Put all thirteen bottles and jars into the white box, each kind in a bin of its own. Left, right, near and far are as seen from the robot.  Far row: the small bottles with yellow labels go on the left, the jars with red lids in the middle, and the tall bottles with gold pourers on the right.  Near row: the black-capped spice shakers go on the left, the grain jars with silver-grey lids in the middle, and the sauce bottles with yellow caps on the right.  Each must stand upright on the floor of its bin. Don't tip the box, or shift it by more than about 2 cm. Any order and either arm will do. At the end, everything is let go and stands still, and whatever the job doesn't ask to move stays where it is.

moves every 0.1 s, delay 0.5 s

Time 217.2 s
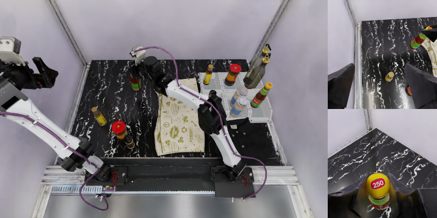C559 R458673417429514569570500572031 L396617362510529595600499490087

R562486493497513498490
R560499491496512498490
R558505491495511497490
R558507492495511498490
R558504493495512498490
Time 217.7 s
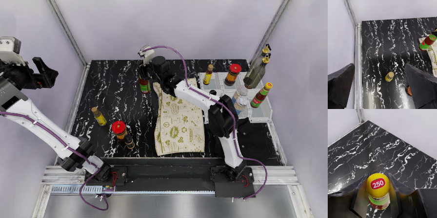C559 R473666415436517574575499566031 L396617362510529595600499490087

R559501492496512499490
R559499491496512499490
R558501489496512499490
R558504490495512498490
R558508490495512498490
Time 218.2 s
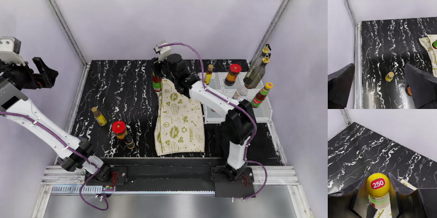C559 R491661412444518581582499557031 L396617362510529595600499490087

R557512490494511497490
R557514490494511497490
R556514490493511497490
R555514490493511497490
R554514490493511498490
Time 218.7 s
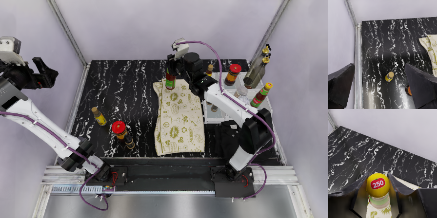C559 R510653409453516587588500548031 L396617362510529595600499490087

R554516489493511498490
R553518489492510498490
R552519489492510498490
R550520489492509498490
R548520489492508498490
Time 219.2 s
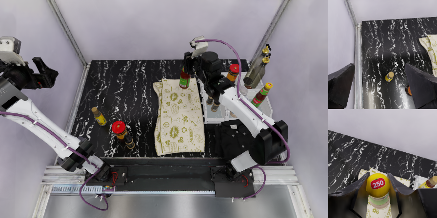C559 R529648407464515592593500537031 L396617362510529595600499490087

R547521489491507498490
R547521490491507498490
R546522490491507498490
R545521490491507498490
R544520490491506498490
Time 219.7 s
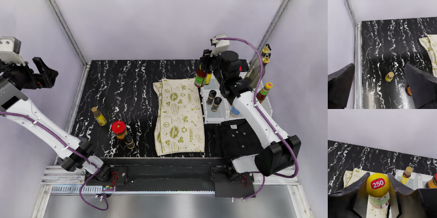C559 R549643404477514596597500523031 L396617362510529595600499490087

R544518490491506498490
R544516490492506499490
R544513490493506499490
R543508490494505499490
R543505490495505499490
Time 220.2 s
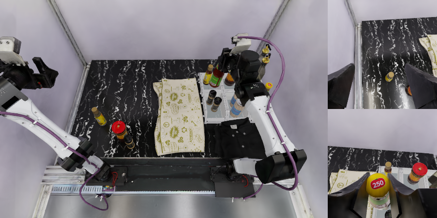C559 R568640401489515598599501511031 L396617362510529595600499490087

R543503490496505500490
R542502490497505500490
R541504490496505500490
R541506490496505500490
R541508491496505500490
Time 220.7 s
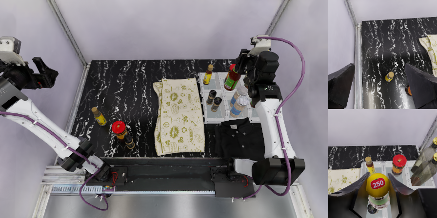C559 R587641398500519598600501500031 L396617362510529595600499490087

R542513492496506501490
R542518493495506501490
R540526493495507501490
R538535494495507501490
R532548495495507502490
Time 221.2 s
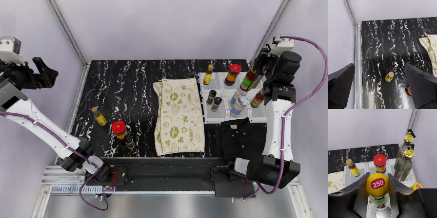C559 R605637394512517598599501488031 L396617362510529595600499490087

R528560495495507502490
R523563494495507503490
R516547495497505502490
R515534496499506500490
R514526497501506499490
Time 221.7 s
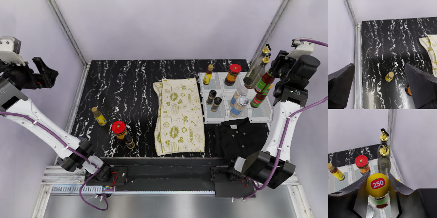C559 R621639390524517596597500476031 L396617362510529595600499490087

R514527496501506499490
R514530495499506500490
R514532495498506501490
R512530496498506502490
R511528496498505502490
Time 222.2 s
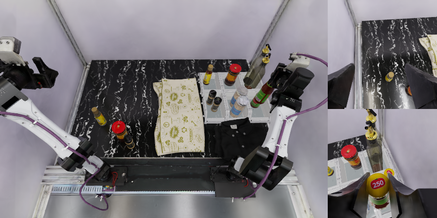C559 R626654389529521594596501471031 L396617362510529595600499490087

R510527496498505502490
R509525496498504502490
R509527496498505502490
R509528496497505503490
R509526496497504503490
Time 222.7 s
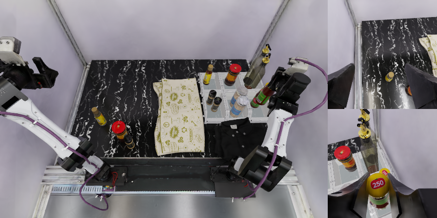C559 R628659388532519593594500467031 L396617362510529595600499490087

R507524496497504503490
R507523496497503503490
R506523497497503503490
R505524497497503503490
R505524496496502503490
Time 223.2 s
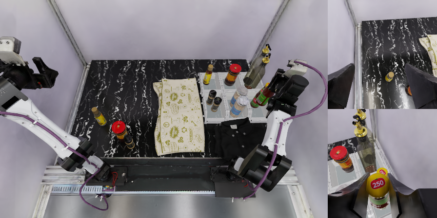C559 R629661388535519592594499465031 L396617362510529595600499490087

R504523497496502504490
R503515497497502503490
R501508500
R500505501
R499504501
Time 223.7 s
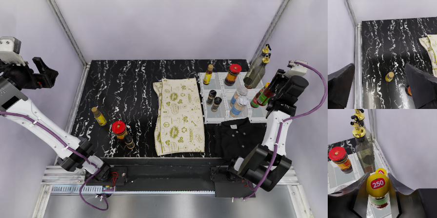C559 R630662388535518592593499464031 L396617362510529595600499490087

R499504501
R499504501
R499503501
R499503501
R499503501
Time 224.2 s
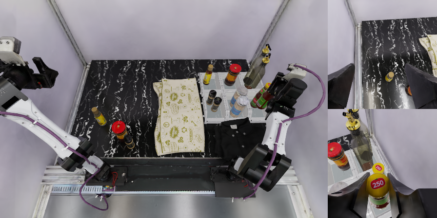C559 R631665387537521590592501462031 L396617362510529595600499490087

R499502501
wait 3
R500505494501500499490
R501509489503500498490
R500517490503500498490
R501516492505499497490
R501509497507499495490
R501506501509498494490
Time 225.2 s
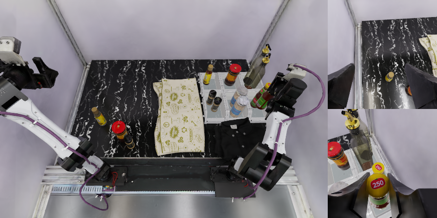C559 R631666387537521590592501462031 L396617362510529595600499490087

R500503503509498494490
R501502504509498494490
R501506503506498496490
R501508503505498497490
R500513502503498498490
